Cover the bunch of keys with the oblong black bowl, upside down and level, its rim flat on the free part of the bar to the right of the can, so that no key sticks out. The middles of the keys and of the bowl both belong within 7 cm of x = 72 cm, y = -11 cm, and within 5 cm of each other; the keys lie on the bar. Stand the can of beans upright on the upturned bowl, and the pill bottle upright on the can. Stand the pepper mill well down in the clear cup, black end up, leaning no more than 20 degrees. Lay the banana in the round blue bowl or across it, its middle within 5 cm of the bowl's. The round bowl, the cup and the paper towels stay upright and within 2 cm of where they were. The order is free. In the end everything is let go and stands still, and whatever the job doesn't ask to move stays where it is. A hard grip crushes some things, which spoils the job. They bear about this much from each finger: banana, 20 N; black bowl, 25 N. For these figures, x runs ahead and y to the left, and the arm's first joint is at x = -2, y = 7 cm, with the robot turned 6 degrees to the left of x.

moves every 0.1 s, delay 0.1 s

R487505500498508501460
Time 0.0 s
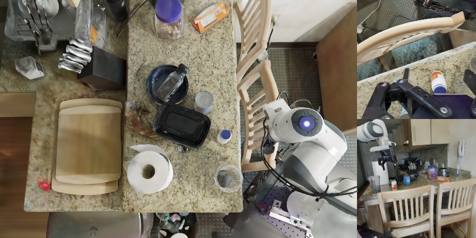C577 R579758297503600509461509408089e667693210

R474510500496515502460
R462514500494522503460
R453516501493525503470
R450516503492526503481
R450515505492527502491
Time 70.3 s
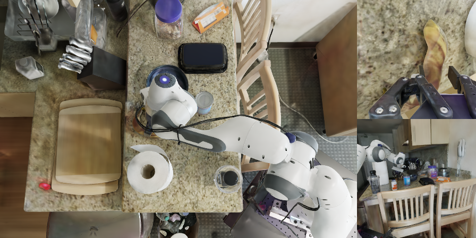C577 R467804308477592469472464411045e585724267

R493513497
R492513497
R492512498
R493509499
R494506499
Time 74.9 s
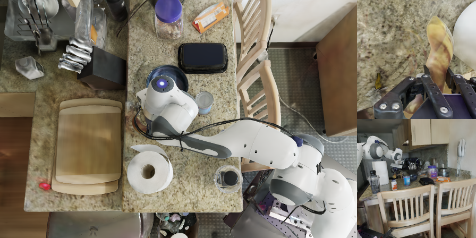C577 R469794305480595475482471406030e587718264

R503496499
R501495500
R500497501
hold
R499501502
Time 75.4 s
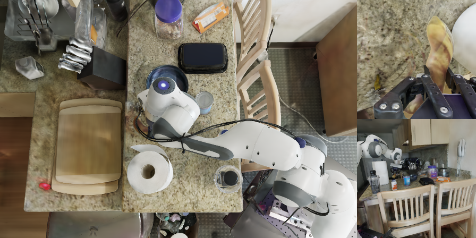C577 R470793304480595476483472406030e589716263

R499502502
R498502501
R498501501
R498501500
R498501500
R498501500
R498501500
R501494510505495501500
R504488521510489503500
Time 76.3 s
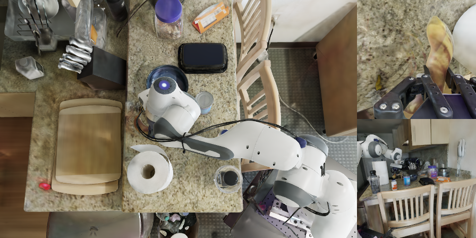C577 R471793305480595476483473405030e589716263

R507482529514485503500
R510476533516483504500
R512474535517482503500
R513474535518481502500
R514478536518481500500
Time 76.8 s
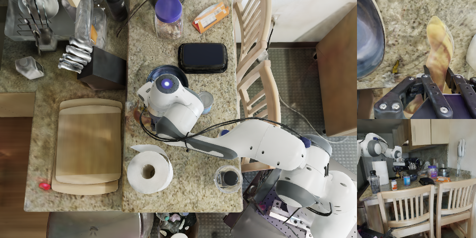C577 R473788316479597490503490401030e591714263

R515482537518481499500
R515486539518481499500
R516489541518481499500
R517493543518481498500
R519495545518481498500
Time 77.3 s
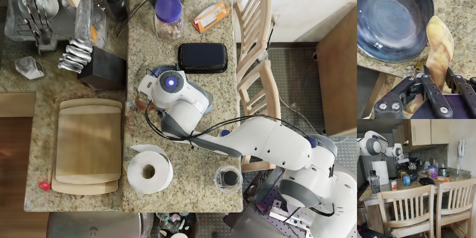C577 R477782331480598508527513405030e593712263

R520497545517481497500
R521498545517482496500
R517498532512487496500
R515502527511489496500
R513506525511489496500
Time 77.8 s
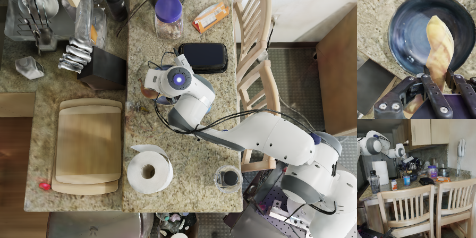C577 R483782348480595523548530418030e595712265

R510516521509490497500
R509525518507493497500
R507532511504496498500
R504533506502498499500
R501531503
